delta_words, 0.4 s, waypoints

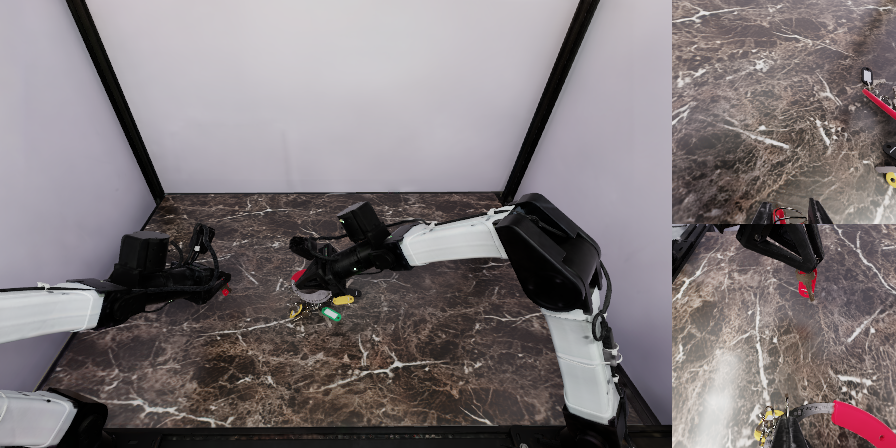R -73 564 459, -86 50 -7, -5 6 100, 2. L -249 563 478, 50 57 65, 86 -21 -47, 19. Camera 656, 0 65 76, 100 0 0

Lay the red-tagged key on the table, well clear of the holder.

R left 15 down 9 away 7 tipaway 1 ccw 1 tipright 3 close 2 L left 59 up 9 away 39 tipnear 3 ccw 16 tipleft 4 close 1
